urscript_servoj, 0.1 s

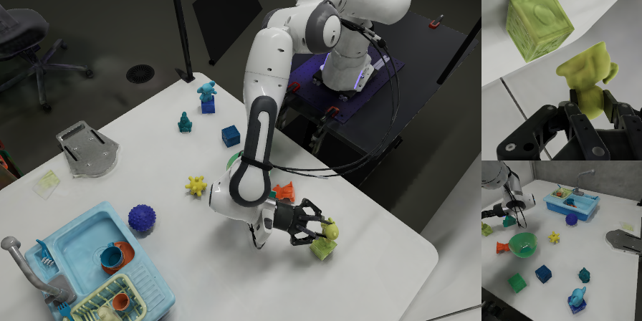R joints -9 73 25 -73 38 99 -103, 534 325 133, -54 80 -26, -78 -34 53, 35. Camera 948 384 989, -40 -39 -83, -70 71 0
servoj([-0.1494, 1.2706, 0.4381, -1.2766, 0.6695, 1.7192, -1.7928])
rq_move(153)

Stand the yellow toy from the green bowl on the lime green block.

servoj([-0.1701, 1.3123, 0.4650, -1.2393, 0.7089, 1.7136, -1.8016])
rq_move(254)
